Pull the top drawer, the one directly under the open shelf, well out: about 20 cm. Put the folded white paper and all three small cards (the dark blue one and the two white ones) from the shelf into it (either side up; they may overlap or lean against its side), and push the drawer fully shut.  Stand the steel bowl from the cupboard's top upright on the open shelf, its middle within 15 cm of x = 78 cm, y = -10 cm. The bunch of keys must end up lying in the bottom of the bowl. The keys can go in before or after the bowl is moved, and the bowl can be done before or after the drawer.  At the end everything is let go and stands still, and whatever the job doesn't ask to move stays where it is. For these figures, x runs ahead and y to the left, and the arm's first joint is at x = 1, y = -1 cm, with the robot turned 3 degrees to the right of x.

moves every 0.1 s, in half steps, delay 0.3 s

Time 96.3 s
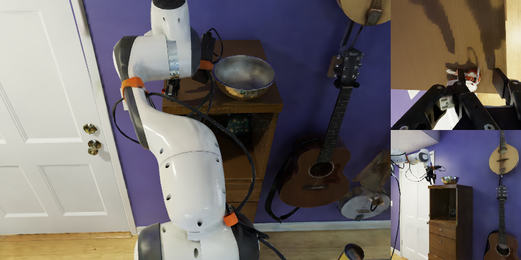C542 R483645449499594534485534407040e498634318

hold
hold
hold
hold
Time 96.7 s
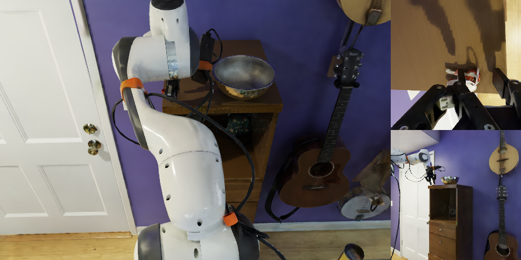C542 R483645449499594534485534407040e498634318

hold
hold
hold
hold
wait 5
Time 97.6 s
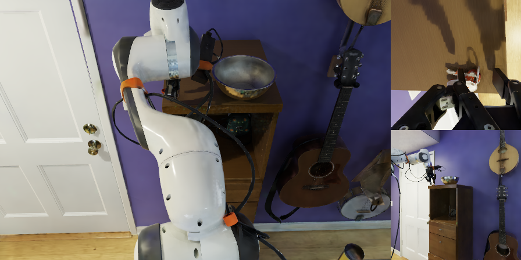C542 R483645449499594534484534407040e498634318

hold
hold
hold
hold
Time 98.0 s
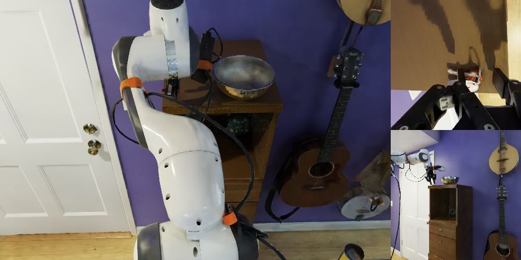C542 R483645449499594535484534407040e498634319

R500500496497500501460
R500500496497500501460
R500502496497500501463
R499502497499500502474
R498502499499500502484
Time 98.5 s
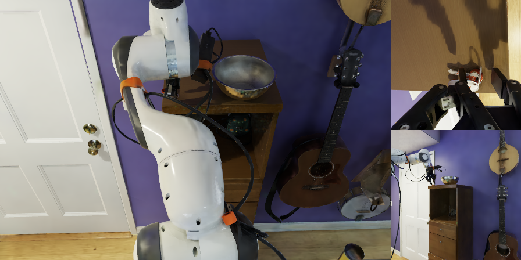C542 R483645449499594535484534407037e497634319

R498502499500500500494
hold
hold
hold
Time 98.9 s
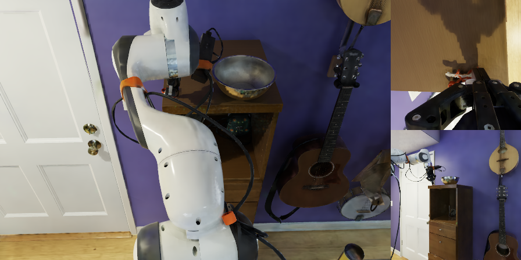C542 R483645449500594534484534407002e497634319

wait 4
R498472499503500502498
R498444499506500501498
R497408501517502503498
R498382503526504504498
R498368503530512509498
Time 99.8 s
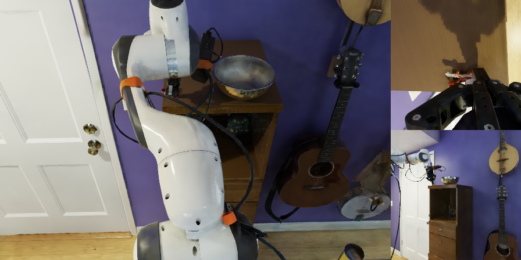C542 R483644449500594535484534407002e497634319

R498362503534520514498
R512372507533528520498
R526384511530532523498
R555420517523532523498
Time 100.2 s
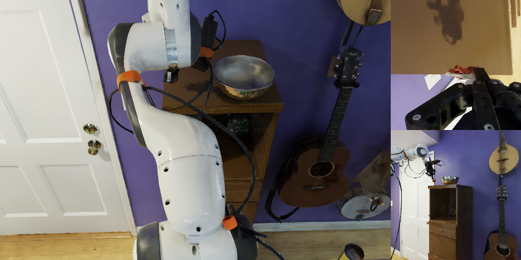C542 R483628449498589545480544412002e497634319

R580452525516530524498
R587476527512526523498
R593488528508526526498
R592492530508526526498
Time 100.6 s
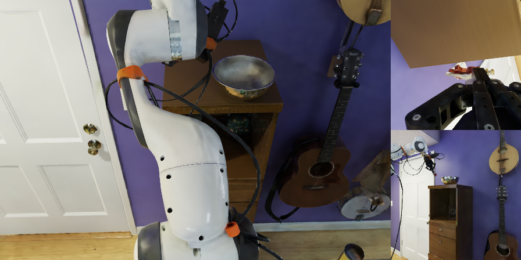C542 R485614449497583556464551422002e498634319

R587494530508524526498
R590494533508524526498
R592494533509524527498
R591494532509524524498
